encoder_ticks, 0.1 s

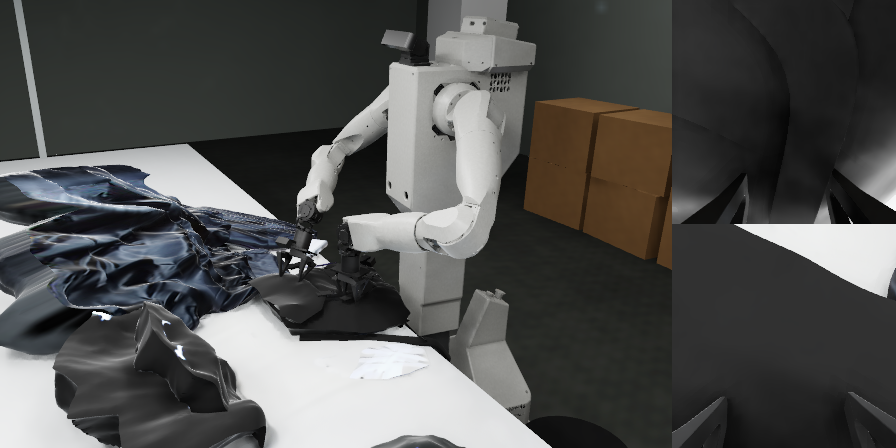R joints -35 -42 72 108 -78 -41 -38, 490 -18 106, 43 32 -84, 58 -82 -2, 71. L joints 47 51 -91 -117 -37 14 73, 343 121 74, 0 0 -100, -53 85 0, 47. Camera 967 1698 927, -32 -88 -34, -94 34 0
1650,1573,2870,3280,1163,1578,1617,71,2578,2627,1018,722,1622,2202,2874,47

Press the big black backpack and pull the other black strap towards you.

1653,1572,2878,3266,1166,1572,1620,72,2571,2623,1015,712,1612,2217,2879,36
